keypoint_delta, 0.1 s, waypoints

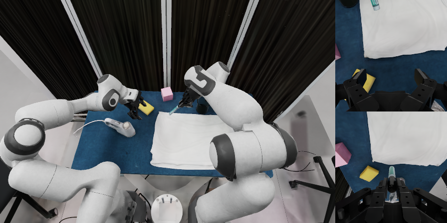R 76 899 601, -52 85 -2, 0 -2 -100, 15. L -158 991 602, 49 87 -6, -24 7 -97, 84. Camera 1147, -1 85 52, 100 1 0

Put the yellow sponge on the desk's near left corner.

R530492553533517469533514499 L516517542446517497479517495
